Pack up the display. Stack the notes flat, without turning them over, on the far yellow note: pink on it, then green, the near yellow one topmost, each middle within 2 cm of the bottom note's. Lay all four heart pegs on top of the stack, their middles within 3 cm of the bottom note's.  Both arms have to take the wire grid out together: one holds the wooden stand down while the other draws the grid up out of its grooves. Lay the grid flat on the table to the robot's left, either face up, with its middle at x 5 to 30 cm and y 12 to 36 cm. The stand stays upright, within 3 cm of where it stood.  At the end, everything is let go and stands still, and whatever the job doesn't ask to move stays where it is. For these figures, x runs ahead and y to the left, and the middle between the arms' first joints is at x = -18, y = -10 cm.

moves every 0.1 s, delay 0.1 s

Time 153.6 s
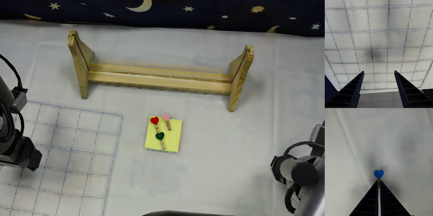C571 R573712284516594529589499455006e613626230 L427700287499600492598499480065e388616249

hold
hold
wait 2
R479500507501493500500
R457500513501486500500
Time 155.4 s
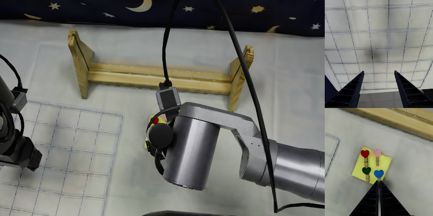C571 R508711304491594533597500526006e573636261 L427700287499600492598499480065e388616249

R501502500
hold
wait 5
R500507500
R500515500
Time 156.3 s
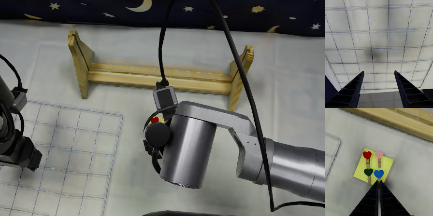C571 R507712304491594533596500526006e572636261 L427700287499600492598499480065e388616249

R501514499
R501508499
R500503500500500500514
R500501499500500500508
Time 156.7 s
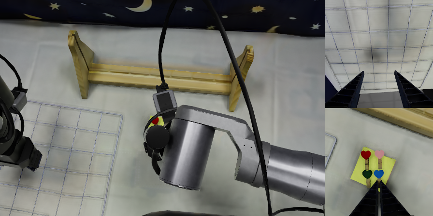C571 R507716304491594533596500526008e571637260 L427700287499600492598499480065e388616249

hold
hold
hold
hold
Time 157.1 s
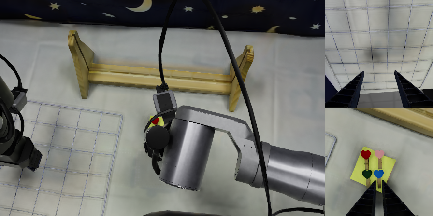C571 R507716304491594533596500526014e571637260 L427700287499600492598499480065e388616249

hold
R500492500
R500484500
R500476500500500500531
R501472497500500500531
R502469493501500501518
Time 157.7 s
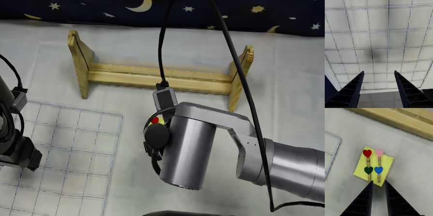C571 R508709303492594532596499526034e572635262 L427700287499600492598499480065e388616249

R502468490
R501474491
R501480494
R501490497
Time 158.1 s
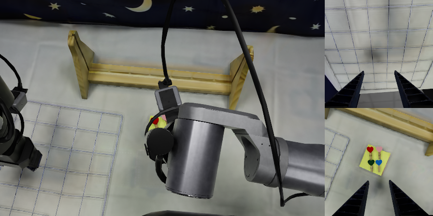C571 R509698299491594533596500526044e575632263 L427700287499600492598499480065e388616249

R500496500
hold
hold
hold
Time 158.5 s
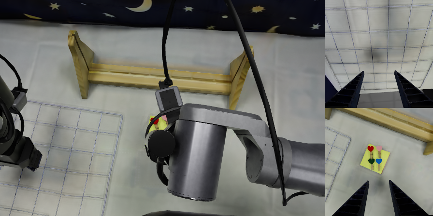C571 R509697298491594533596500527044e576632263 L427700287499600492598499480065e388616249

hold
hold
hold
hold
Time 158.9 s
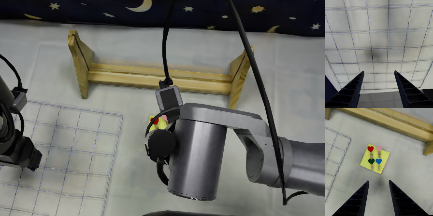C571 R509697298491594533596500526044e576632263 L427700287499600492598499480065e388616249

hold
hold
hold
hold
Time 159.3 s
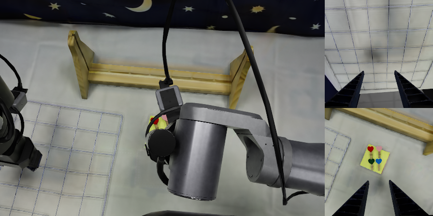C571 R509697298491594533596500526044e576632263 L427700287499600492598499480065e388616249

hold
hold
hold
hold
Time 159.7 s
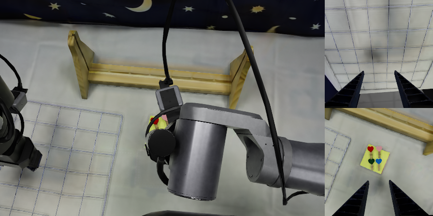C571 R509697298491594533596500526044e576632263 L427700287499600492598499480065e388616249

done
